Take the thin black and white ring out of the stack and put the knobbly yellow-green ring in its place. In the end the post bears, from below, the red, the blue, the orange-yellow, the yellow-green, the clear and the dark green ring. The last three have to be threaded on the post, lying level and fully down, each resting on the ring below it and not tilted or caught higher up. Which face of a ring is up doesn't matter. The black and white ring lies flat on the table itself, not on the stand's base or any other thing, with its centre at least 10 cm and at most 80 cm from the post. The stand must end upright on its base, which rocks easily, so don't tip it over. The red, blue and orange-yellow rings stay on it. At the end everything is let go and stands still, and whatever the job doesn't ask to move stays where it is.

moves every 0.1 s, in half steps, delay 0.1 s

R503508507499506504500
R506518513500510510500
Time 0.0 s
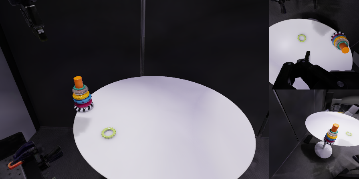C529 R419532395513599505439504579087e350465287

R509534528501522518500
R514546541501530527500
R522554553500538533500
R527558560501540535500
R528560564501542537500
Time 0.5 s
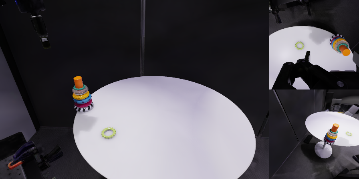C529 R420540398502600503450498586087e356462294

R528558566501544537500
R528558568501544537500
R528556568501544537500
R526556566501544537500
R526558566499544536500
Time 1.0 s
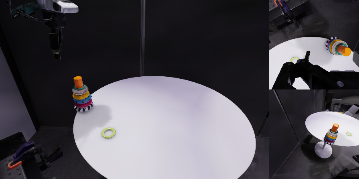C529 R423553409478597505477489597087e372458309

R528560568499544536500
R529564571499544536500
R529566571501544537500
R531568571499544536500
R530568569499544536500
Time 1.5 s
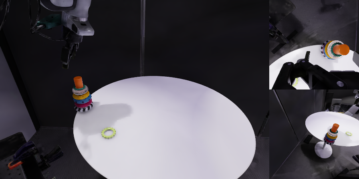C529 R427566419458590513505488599087e387460321

R528566566499544536500
R527562560500542535500
R525554552500540533500
R522540543499534526500
R520530536500530522500
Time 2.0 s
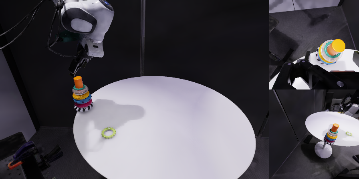C529 R429577427445581523528492596087e399464330

R516524532499526518500
R513518527499522516500
R514516523499520514500
R512514521500518512500
R513514519500518512500
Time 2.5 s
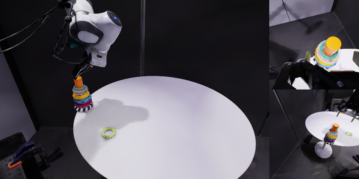C529 R431582431440574530540496591087e405467334

R513514517498518510500
R513514517498518510500
R512508512499516508500
R510504510499512506500
R511500508499508504500
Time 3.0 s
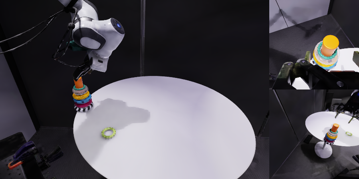C529 R431585433438571533547499588087e407469336

R511496508500508502500
R509496508500506502500
R509496506500506502500
R507498503
R506500503
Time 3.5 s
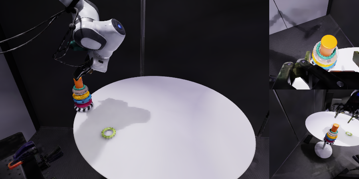C529 R432584434438570535549500587087e408469336

hold
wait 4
R483518505
R465538512
R450554519
R443562520
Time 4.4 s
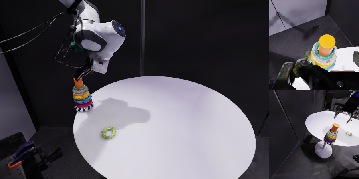C529 R430588436438570536551501586087e409471338

R446558518
R459544511
R469536504
R478530500
R480528498
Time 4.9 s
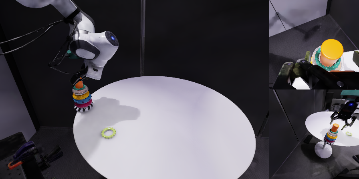C529 R424596440438570535551502586087e410473341

R482522497
R487522495
R489520494
R491522494
R491522494
